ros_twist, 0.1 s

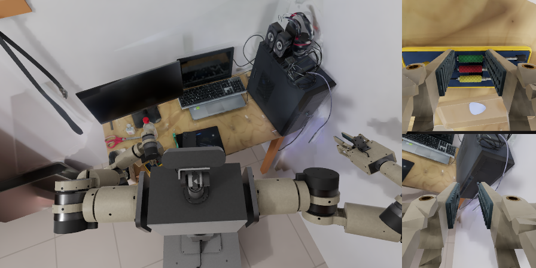R 174 -517 509, 79 4 -62, 31 -88 35, 21. L 315 209 33, 0 0 -100, -58 81 0, 35. Camera -188 -18 1236, 49 -1 -87, -5 -100 -2

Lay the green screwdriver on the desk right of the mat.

right_twist: {linear: {x: 0.000, y: 0.000, z: 0.000}, angular: {x: 0.00, y: 0.00, z: 0.00}}
right_gripper: {position: 0.020}
left_twist: {linear: {x: 0.007, y: 0.009, z: -0.011}, angular: {x: 0.00, y: 0.00, z: 0.00}}
left_gripper: {position: 0.036}
